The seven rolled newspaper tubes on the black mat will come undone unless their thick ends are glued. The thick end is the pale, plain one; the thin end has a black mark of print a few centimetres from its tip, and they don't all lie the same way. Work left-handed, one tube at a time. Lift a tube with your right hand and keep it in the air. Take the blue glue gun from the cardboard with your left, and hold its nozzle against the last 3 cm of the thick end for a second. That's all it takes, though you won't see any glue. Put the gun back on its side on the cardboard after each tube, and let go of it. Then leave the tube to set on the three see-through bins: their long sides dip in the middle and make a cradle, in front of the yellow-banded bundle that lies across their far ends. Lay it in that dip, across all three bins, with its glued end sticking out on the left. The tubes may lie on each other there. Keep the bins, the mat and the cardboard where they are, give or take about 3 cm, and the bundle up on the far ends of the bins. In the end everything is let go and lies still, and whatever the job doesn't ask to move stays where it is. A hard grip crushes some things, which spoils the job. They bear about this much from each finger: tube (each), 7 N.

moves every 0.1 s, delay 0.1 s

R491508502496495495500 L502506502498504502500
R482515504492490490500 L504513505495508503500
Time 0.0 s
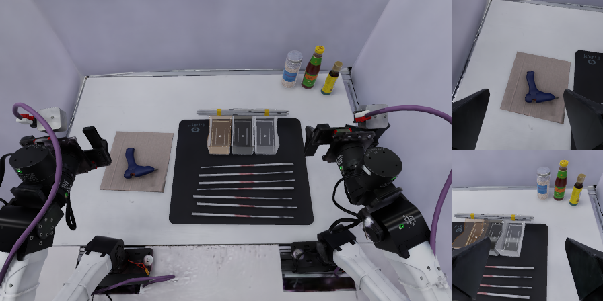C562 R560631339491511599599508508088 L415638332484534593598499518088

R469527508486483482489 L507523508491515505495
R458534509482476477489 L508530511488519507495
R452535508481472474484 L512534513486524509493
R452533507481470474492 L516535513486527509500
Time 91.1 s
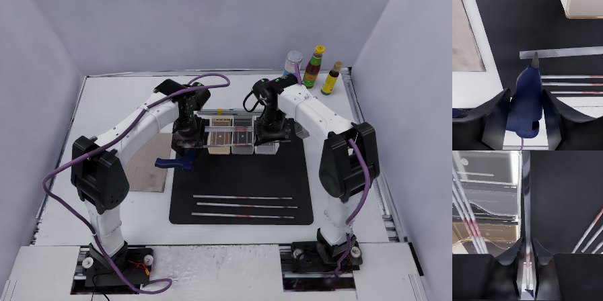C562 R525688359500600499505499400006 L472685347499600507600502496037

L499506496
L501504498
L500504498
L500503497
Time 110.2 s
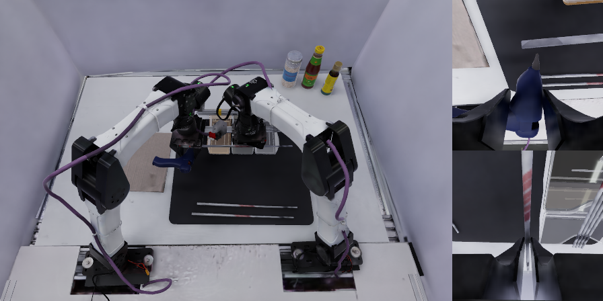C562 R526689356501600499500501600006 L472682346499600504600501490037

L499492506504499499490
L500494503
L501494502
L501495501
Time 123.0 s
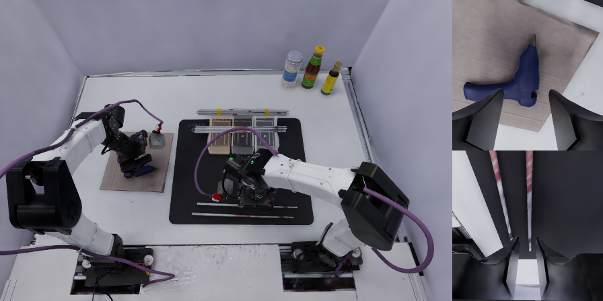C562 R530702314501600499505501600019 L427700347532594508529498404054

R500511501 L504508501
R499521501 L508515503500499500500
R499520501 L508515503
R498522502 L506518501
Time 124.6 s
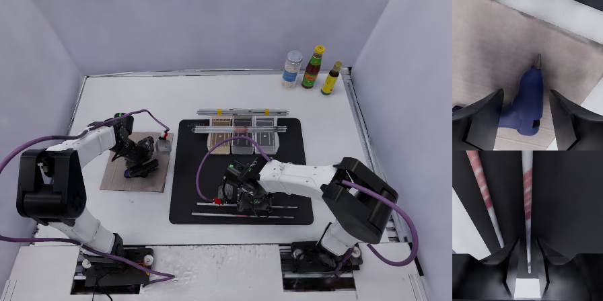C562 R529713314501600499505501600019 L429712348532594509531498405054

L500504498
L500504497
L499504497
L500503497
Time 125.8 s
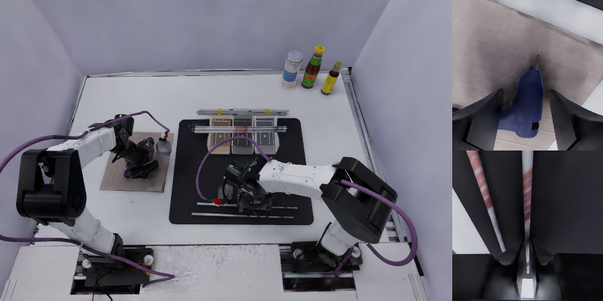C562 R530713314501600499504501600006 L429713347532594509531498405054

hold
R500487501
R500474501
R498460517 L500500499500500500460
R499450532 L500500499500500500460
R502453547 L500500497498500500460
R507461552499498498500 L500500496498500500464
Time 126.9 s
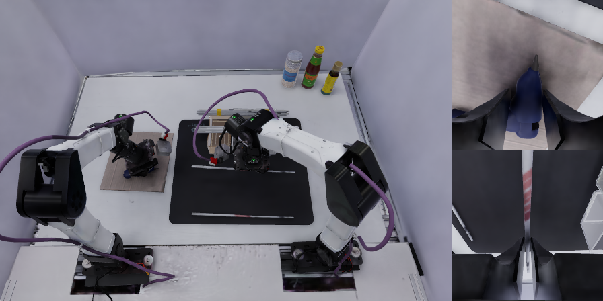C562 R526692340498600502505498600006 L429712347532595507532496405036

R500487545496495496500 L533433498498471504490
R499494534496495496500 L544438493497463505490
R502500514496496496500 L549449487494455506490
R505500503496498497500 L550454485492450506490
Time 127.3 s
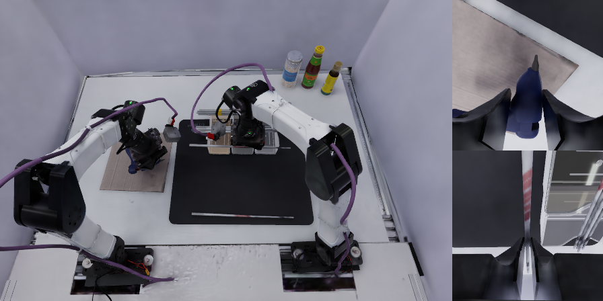C562 R524688356498600502501498600006 L440696346526596510549496413036

R506499498497499498500 L549455487493447506490
R506498499 L549456489494446507490
R504498500 L549462490493446507490
R504498500 L550465490492446508490
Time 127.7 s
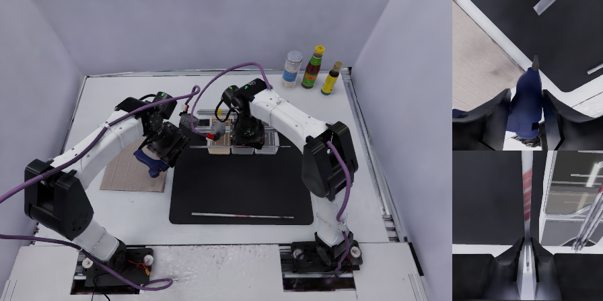C562 R525689356500600500499500600006 L458685342515598512580495440036

R503498500 L537476502493451507490
R502500500 L524486512494456507490
L506495517496468506490
L496498518498478505490
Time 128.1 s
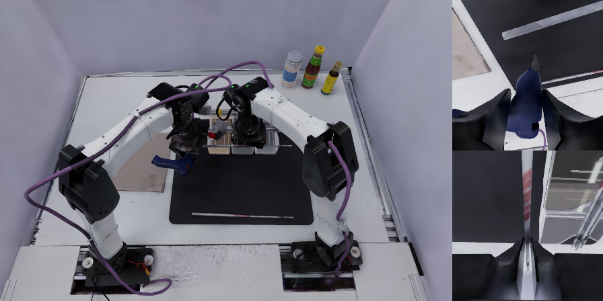C562 R525688356500600499500501600006 L473681343505600508597497476036

L493495514501487503490
L493491513502492501490
L495489510503495500490
L496489509503496500490
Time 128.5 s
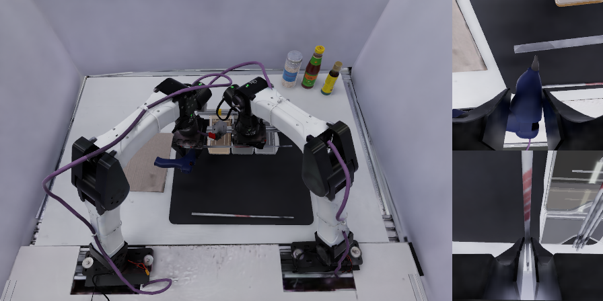C562 R526688356501600499500501600006 L473683346501600505599500488036

L496490507503497500490
L497489507503497500490
L497489507503497500490
L497489507503497500490
L497491506503498500490
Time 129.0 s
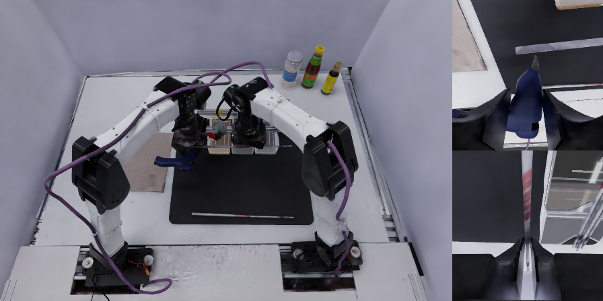C562 R526688356501600499500501600006 L473682347501600506599500489036

L497495503
L498497500
L499498500
L500498500
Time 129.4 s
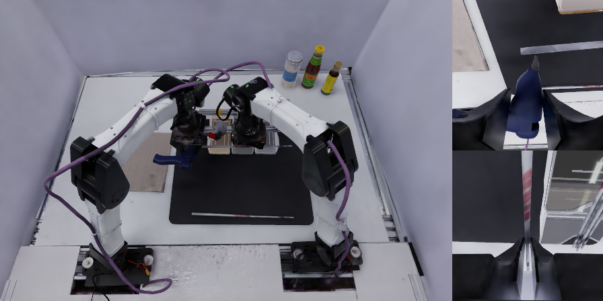C562 R526688356501600499500501600006 L472681348500600507600500491036

L500498500
L500498500
L500498500
L501498500
L501498500
L501498500
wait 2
L500502499500500500490
L500506497499500501490
L500509496
L499512495497500502490
L500512495498500502490
L501510496
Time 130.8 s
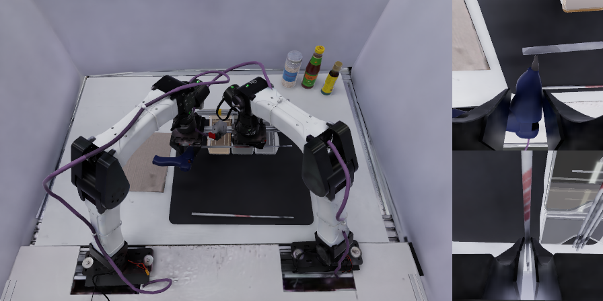C562 R526688356501600499500501600006 L471682347499600506600501491036

L501510497
L501508497
L502507498
L502507498
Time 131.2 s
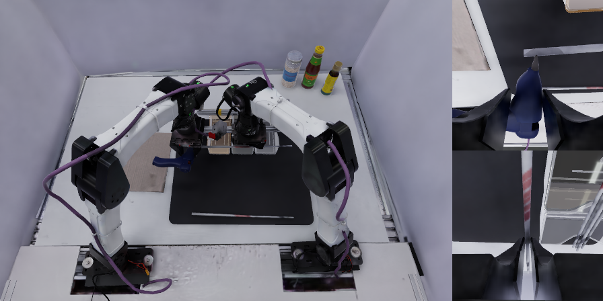C562 R526688356501600499500501600006 L471683347499600506600502492036

L502507497
L502507497
L502507497
L502506497
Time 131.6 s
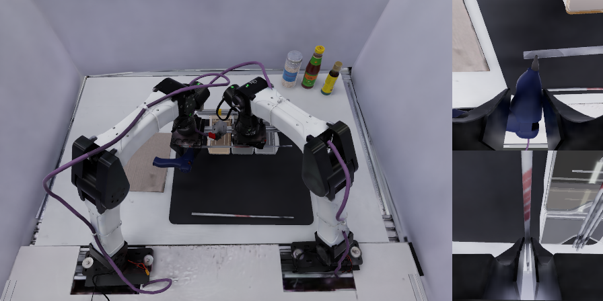C562 R526688356501600499500501600006 L471684347498600506600502492036

L502506498
L501506497
L501506497
L501505497
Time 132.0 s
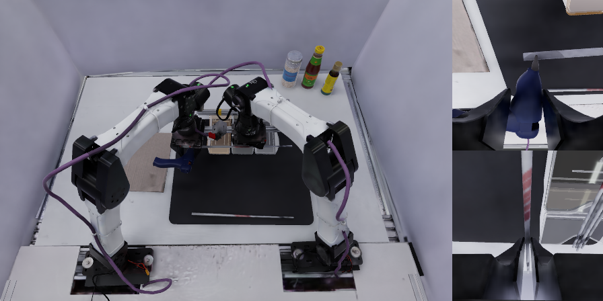C562 R526688356501600499500501600006 L471685347498600506600502492036

L502504497
L502504498
L502503498
L501502499
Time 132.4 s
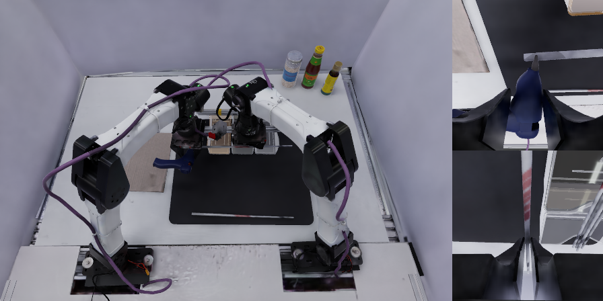C562 R526688356501600499500501600006 L471685347498600505600502492036

hold
hold
hold
hold
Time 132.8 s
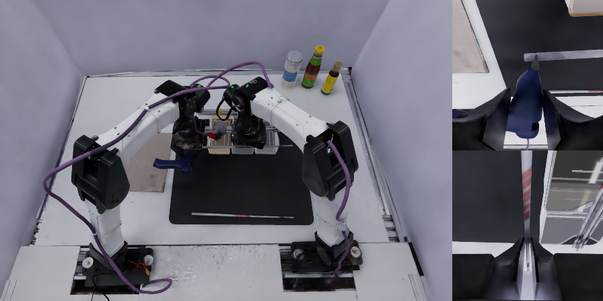C562 R526688356501600499500501600006 L471686347498600505600502492036

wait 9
L499488498501500498490
L499478496504500497490
L496478482505509496490
L494482468506519495490
L474500471505531495490
L459514486506541494490
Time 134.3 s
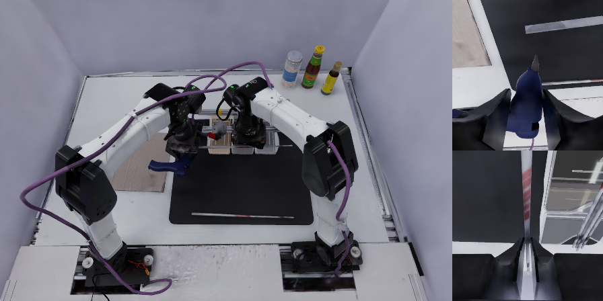C562 R526688356501600499500501600006 L469680340502599510599500484036

R500499505 L448525510508546493490
R500499511 L443530525509549492490
R500499520501500501500 L446530532510553491490
R501499525501500501500 L449529532511557490490
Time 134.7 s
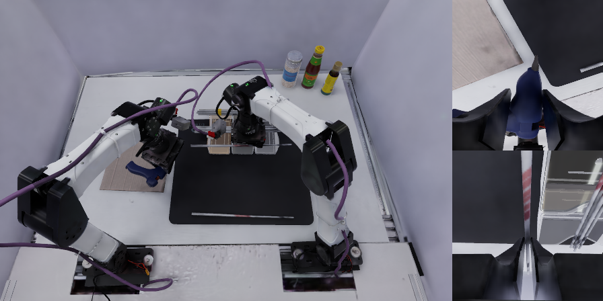C562 R525688358500600500500500600006 L450687337510599511587497451036

R503499525501500501500 L452532531512558489490
R502498525 L454536528512559489490
R502497525501498501500 L470539523511550490490
R502497525 L485543519508541491490
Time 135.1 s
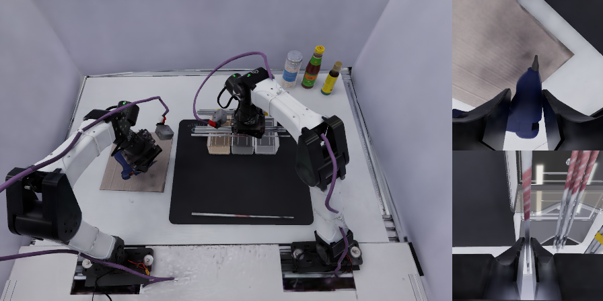C562 R525688367498600502502498600006 L431696343522597510557496418036

R503498524 L500542513505529493490
R503498524 L506537511504519493490
R503500523 L506527509503511494490
R504501521498498499500 L505522509503506494490
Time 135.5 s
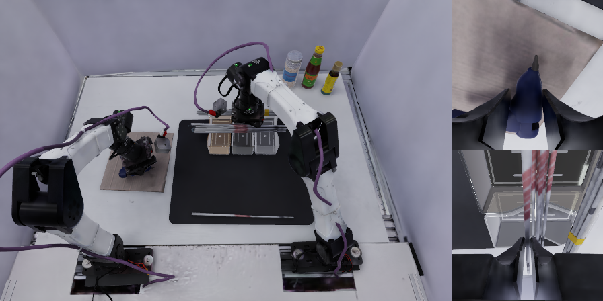C562 R524688377497600505502495600006 L428706345527596507534498406036

R505503515497498499500 L505518507501504495490
R505504510497498499500 L505517504500503495490
R504506502497498499500 L504514503499502495490
R503507498497498499500 L504513501498502495490
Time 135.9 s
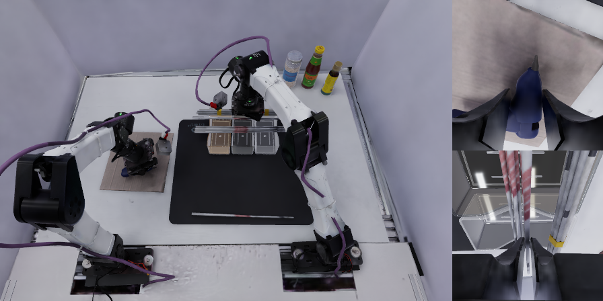C562 R525689384497600505502495600006 L428709347528596510531501405036

R502504496497499499500 L504511501498502495490
R502504496 L504511500498502495490
R501503496 L504510500498502495490
R501503496 L504510499498501495490
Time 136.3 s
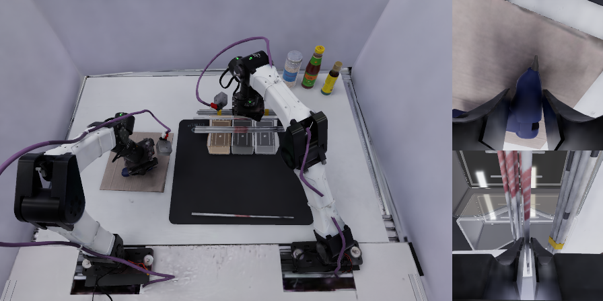C562 R525690384497600504501496600006 L429710347528595510530501405036

R501507496 L504508499498501496518
R501512496497499499500 L503505499498501497518
R501517496496499499500 L503501500499501498518
R500518498496499499500
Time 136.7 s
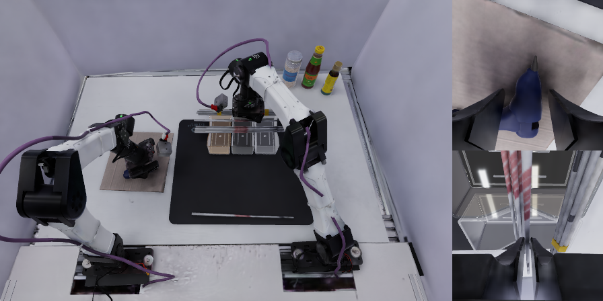C562 R526692383499600502501498600006 L429712347532595508530498404052

R499517500 L498486500
R499518501 L496474499
R499514501 L494468500
R498511501499499500500 L494466499
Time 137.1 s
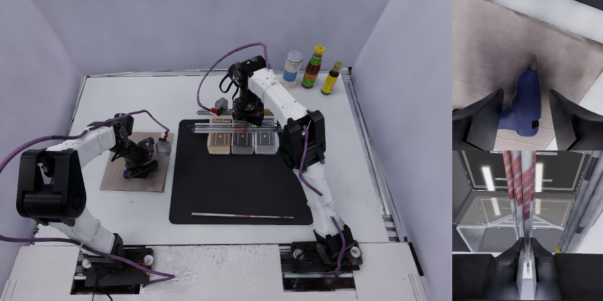C562 R526695382500600499501501600006 L429711347533594507529497404053

R498507502 L495467497
R498506502 L496469495
R498504502 L497476496
R498501502 L497481496
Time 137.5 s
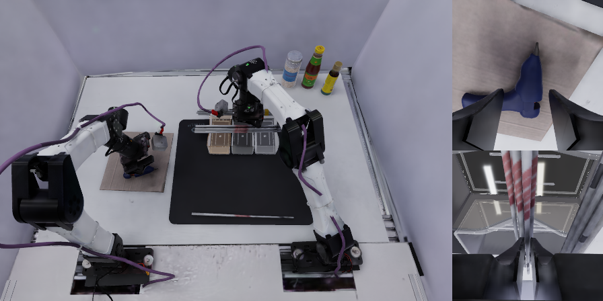C562 R526698382501600498501502600006 L428704348533594507529497404053

R498500502 L498486497
R498499502 L498488498
R498500502 L499488500
R498499502 L499488501
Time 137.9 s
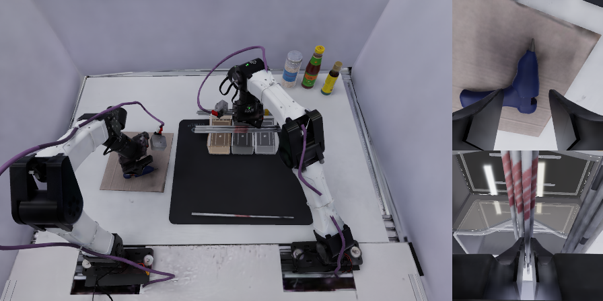C562 R526698382501600498501502600006 L428703346533594506529496404053

R498499502 L499489501
L499493501
L499498500
hold
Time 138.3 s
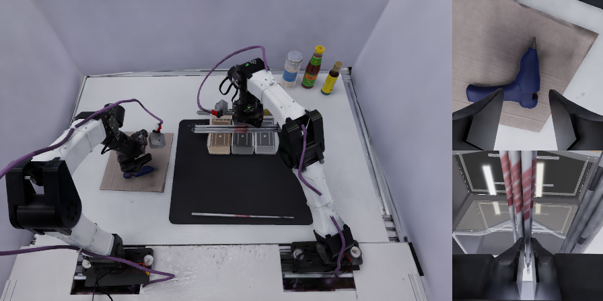C562 R526698383501600498500502600006 L428700347533594508529498404053

L499502500
hold
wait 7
R500500499500500500513
R500500499500500500513
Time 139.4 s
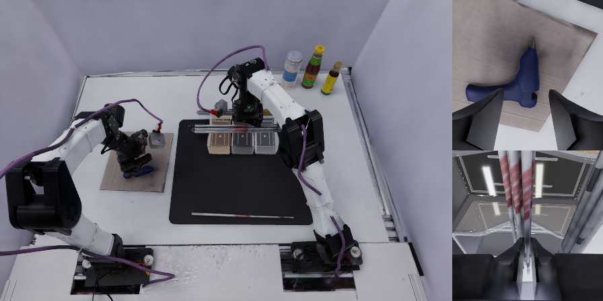C562 R526698383500600498500502600007 L428699347533594508529498404053

R500500499500500500511
hold
R501487492
R501474484
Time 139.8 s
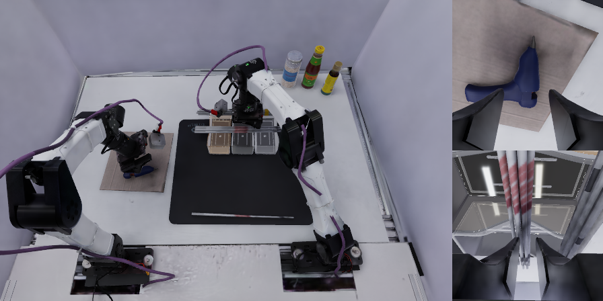C562 R526698383500600499500501600019 L427700347533594507529497404053

R501471463
R502469443
R500470428501501501500
R492473432506502503500
R490485437507504504500
